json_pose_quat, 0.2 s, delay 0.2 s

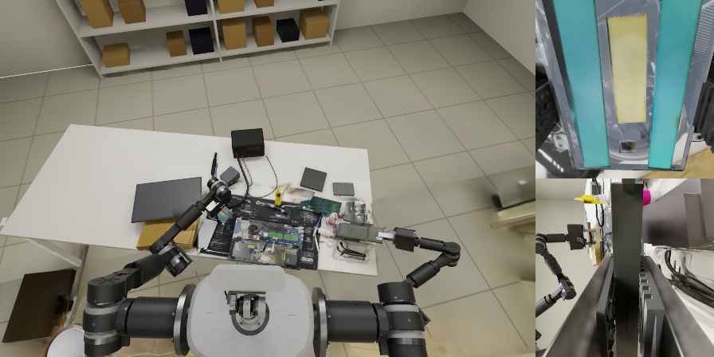R 415 -559 145, 32 88 -34, -9 -33 -94, 9. L 564 211 59, -1 0 -100, -79 61 1, 72. Camera -108 -47 1428, 54 1 -84, 2 -100 0
{"right": {"position": [0.415, -0.559, 0.145], "rotation": [0.563, -0.809, 0.132, -0.107], "gripper": 0.009}, "left": {"position": [0.564, 0.211, 0.059], "rotation": [0.004, 0.439, -0.898, -0.002], "gripper": 0.072}}

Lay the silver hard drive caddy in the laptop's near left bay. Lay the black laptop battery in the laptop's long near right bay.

{"right": {"position": [0.408, -0.558, 0.161], "rotation": [0.562, -0.809, 0.132, -0.108], "gripper": 0.000}, "left": {"position": [0.565, 0.213, 0.066], "rotation": [0.001, 0.457, -0.889, -0.002], "gripper": 0.031}}
